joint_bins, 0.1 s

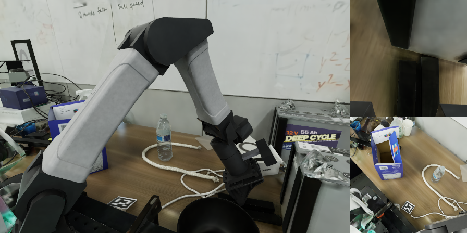R joints -29 133 72 -7 26 44, 356 -250 18, 8 -55 -83, -98 -19 3, 23. Camera -77 -262 419, 84 42 -34, 44 -90 -2

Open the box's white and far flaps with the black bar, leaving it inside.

132 117 123 127 135 126 1
